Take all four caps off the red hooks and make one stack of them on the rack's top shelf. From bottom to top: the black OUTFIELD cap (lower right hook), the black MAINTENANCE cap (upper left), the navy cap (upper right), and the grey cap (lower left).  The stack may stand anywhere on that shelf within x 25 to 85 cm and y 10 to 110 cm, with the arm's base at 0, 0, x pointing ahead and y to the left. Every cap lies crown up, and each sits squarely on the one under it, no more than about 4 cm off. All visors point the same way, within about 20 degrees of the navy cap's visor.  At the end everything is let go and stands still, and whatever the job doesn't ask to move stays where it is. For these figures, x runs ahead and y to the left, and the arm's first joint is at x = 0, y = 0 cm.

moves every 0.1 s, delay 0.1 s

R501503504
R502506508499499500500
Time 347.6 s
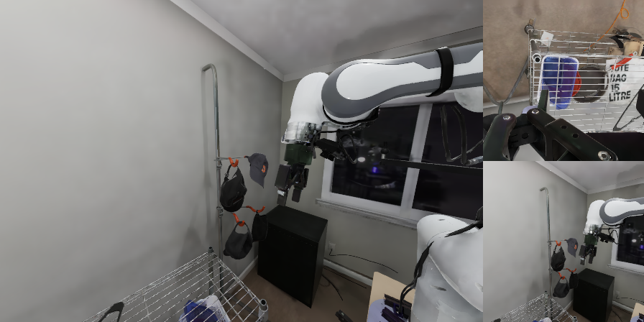C509 R532549350482597487435478428088e651491304

R504514519497497499500
R506521531496496498500
R508531547494494498500
R509540560493492497500
R511547571493491496500
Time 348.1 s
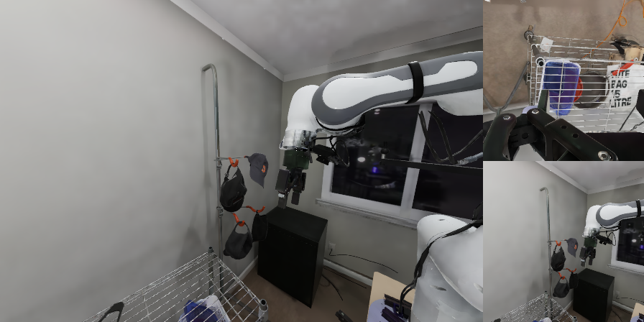C509 R534555357484597481437476427088e647489308

R511552576492490496500
R510552578492489496500
R509550579492489496500
R507548581493489497500
R506547583494489498500
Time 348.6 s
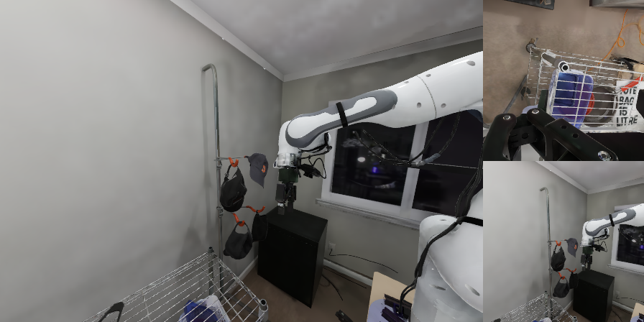C509 R541576385491594467445468423088e630484325

R506547585497489500500
R506547586499489502500
R506546587502490505500
R505544587503491508500
R503543586506492513500
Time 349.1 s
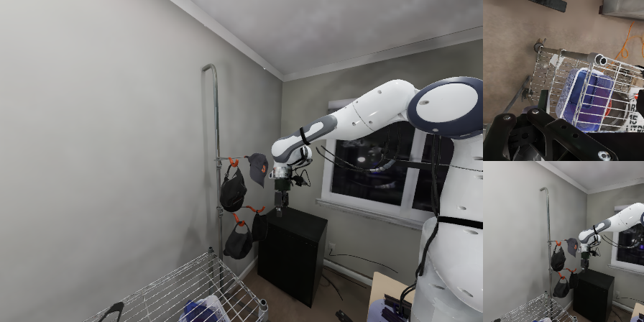C509 R545593411493593465454466418088e614486343

R501541586507492517500
R501540587511493522500
R501539588513494525500
R502538589517495529500
R502536590520495532500
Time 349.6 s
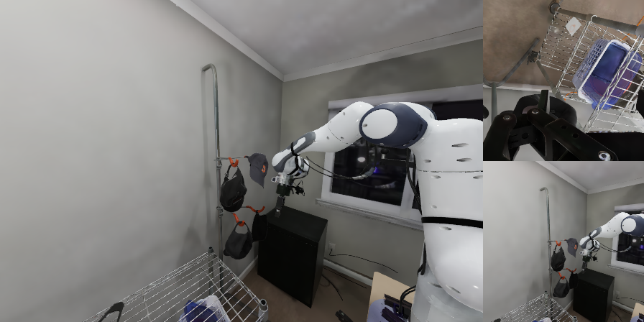C509 R547609440473593474469466411088e605493359

R501534590523496535500
R500533589525497537500
R499532589526497539500
R499531589527498539500
R499530588526498538500
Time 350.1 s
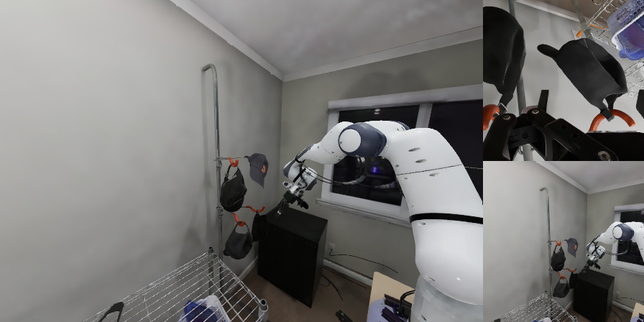C509 R549622470434575496484481403088e606504377

R497527584525498537500
R495522575522498532500
R495517567519498528500
R493510552515499521500
R492504540511499516500
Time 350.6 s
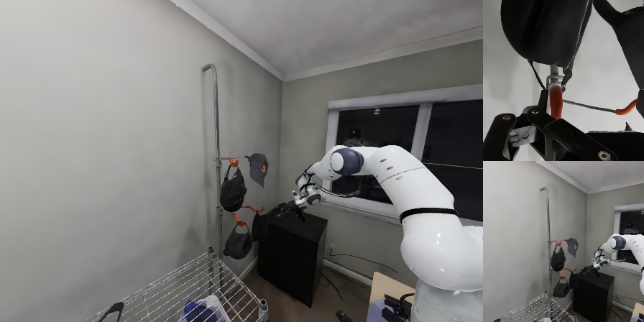C509 R550633494410543510489500401088e614524397

R492499527508499510500
R493494518506499507500
R494492513504499505500
R496492509503500504500
R498493507503500504500
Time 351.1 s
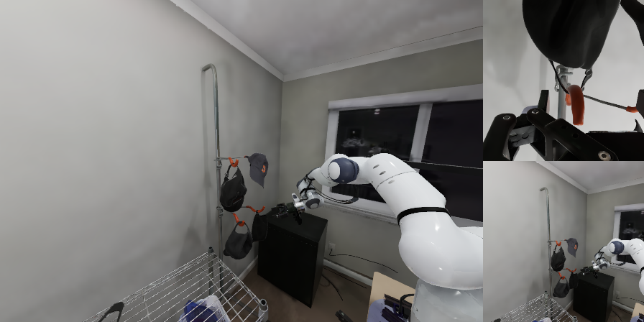C509 R549635500407534512489506401088e616534402

R499494506502500503500
R499496505502500503500
R500498504
hold
hold
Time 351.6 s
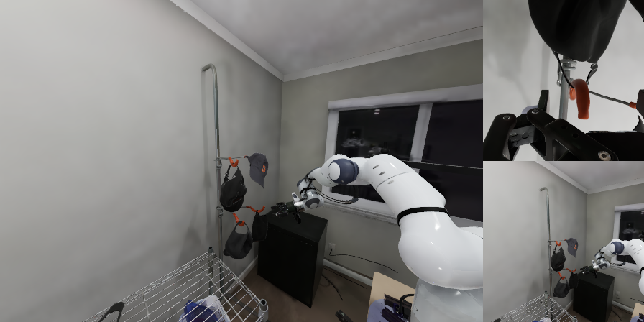C509 R548633502406531513489507401088e617535402

hold
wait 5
R496502500
R491504500
R480508502
R472512505
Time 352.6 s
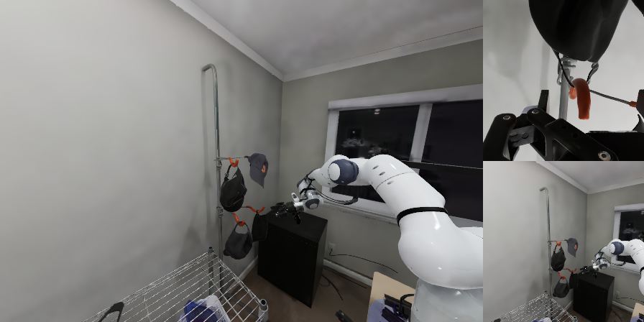C509 R547633502405530512489507401088e616536403

R466517507
R463520510500500499500
R467519511
R473518511
R478515512500502497500
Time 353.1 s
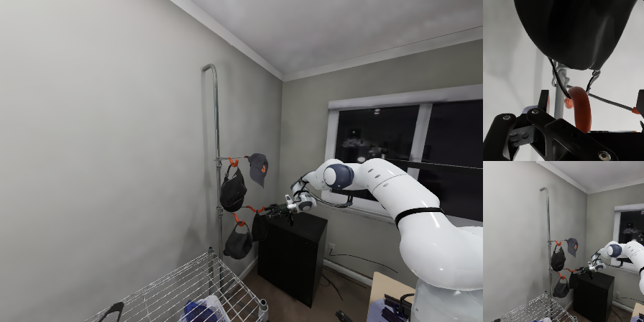C509 R535636502404528510492508401088e612541404

R481513512499503497500
R486510510499503497500
R487509509498503497500
R489509508498503497500
R489509508498503497500
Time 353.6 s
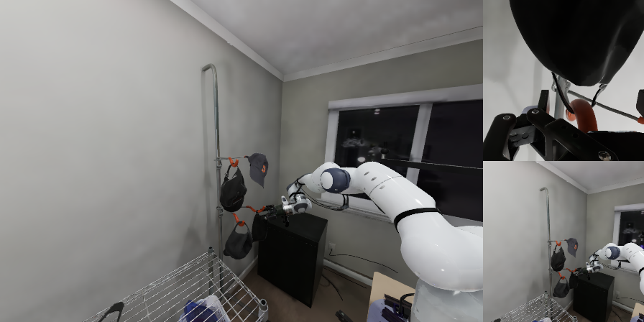C509 R529639503405528511492509401088e610546405

R490509508498503497500
R489509507497502497500
R489509507497502497500
R489509507497502497500
R492509507498503497500
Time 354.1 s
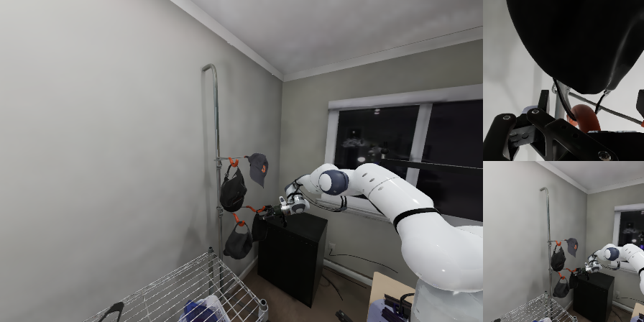C509 R526640504404528510492510401088e608548405

R494508506498503497500
R497507506498503497500
R498506506498503497500
R498506506498502497500
R497505504498502498500
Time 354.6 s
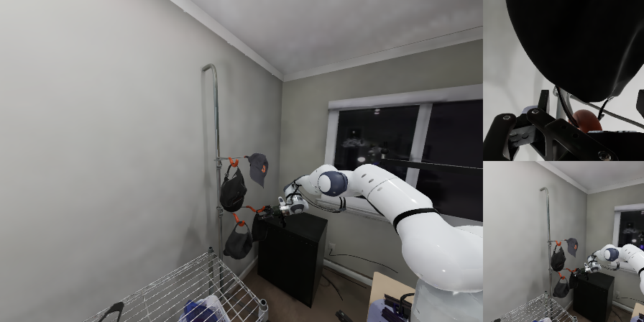C509 R525641505405529511491509401088e607549405

R498504502
R499503500
hold
hold
hold
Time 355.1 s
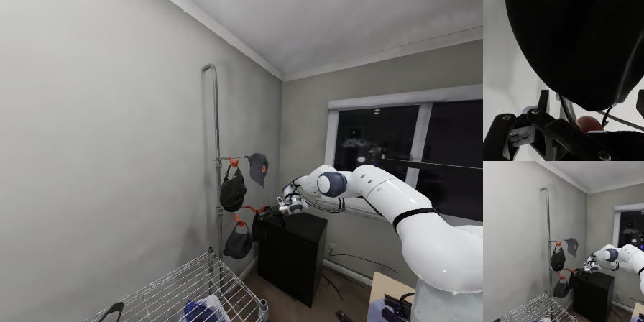C509 R524642506405530512490508401088e606550405

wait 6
R501499500500500500462
R501499500500500500462
R501499500500500500465
R500499499500499500474
R500499499500499500480
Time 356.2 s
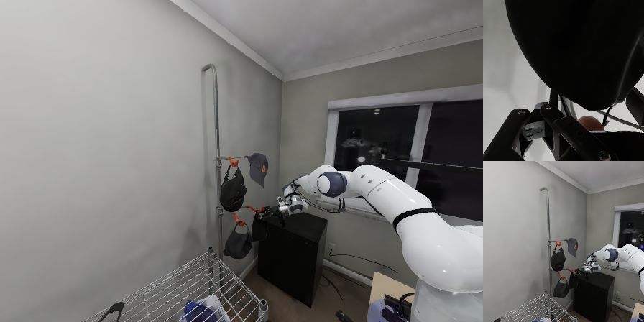C509 R524642506406530513489508401071e607550405

R500499499500499500480
R500499499500499500480
hold
hold
hold
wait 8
